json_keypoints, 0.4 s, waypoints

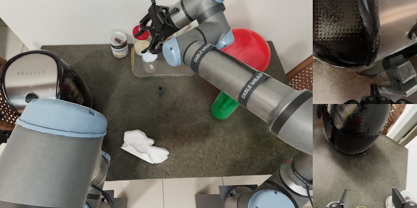R 582 91 311, 2 73 -68, 86 34 39, 65. L 278 521 150, 29 -40 -87, -35 -89 30, 0. Camera 59 54 858, 43 -2 -90, -4 -100 1
{"right": {"points": [579.3, 3.0, 392.3, 544.9, 76.8, 294.3, 618.3, 105.5, 327.4]}, "left": {"points": [243.0, 569.8, 254.0, 274.8, 512.2, 153.1, 281.7, 530.3, 147.0]}}

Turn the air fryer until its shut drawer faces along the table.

{"right": {"points": [548.5, -97.4, 431.0, 505.8, -23.5, 331.0, 607.4, -4.3, 359.4]}, "left": {"points": [271.0, 554.0, 247.2, 303.3, 496.7, 146.4, 309.8, 514.5, 140.3]}}
